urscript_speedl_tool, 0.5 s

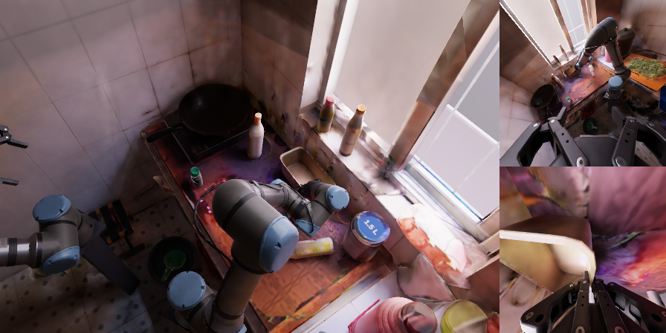R 204 1207 725, -25 78 57, -83 13 -54, 6. L -528 657 458, 71 68 17, -1 25 -97, 88. Camera 1291, 0 82 57, 100 0 0

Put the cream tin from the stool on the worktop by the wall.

speedl(in_tool([0.008, 0.002, 0.009, 0.01, 0.01, -0.01]), a=5) # right
rq_move(166) # right
speedl(in_tool([0.000, 0.000, 0.000, 0.00, 0.00, 0.00]), a=5) # left
rq_move(0) # left
